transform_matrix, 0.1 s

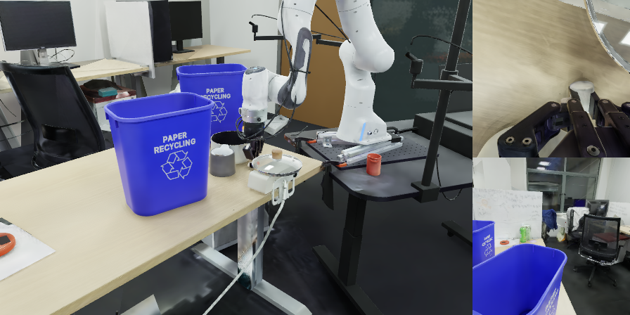R 472 83 19, 0 0 -100, 70 71 0, 15. Camera 894 1288 593, -26 -88 -40, -96 29 -1
matrix: -0.712 0.702 -0.001 0.472 0.702 0.712 0.004 0.083 0.003 0.002 -1.000 0.019; gripper: 0.015

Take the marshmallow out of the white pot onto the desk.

matrix: -0.712 0.702 0.004 0.480 0.702 0.712 0.002 0.085 -0.002 0.004 -1.000 0.019; gripper: 0.000
